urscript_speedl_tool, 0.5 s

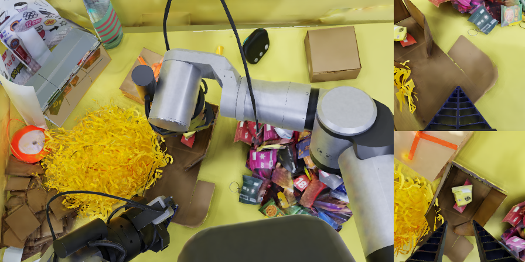R -23 1041 219, 0 100 3, 97 -1 23, 45. L -49 1110 59, 62 66 42, 56 0 -83, 0. Camera 1122, 0 98 20, 100 0 0

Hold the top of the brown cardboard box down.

speedl(in_tool([-0.084, -0.047, -0.003, -0.05, 0.12, 0.64]), a=5) # right
rq_move(144) # right
speedl(in_tool([-0.001, 0.000, 0.003, 0.00, 0.00, 0.00]), a=5) # left
rq_move(255) # left
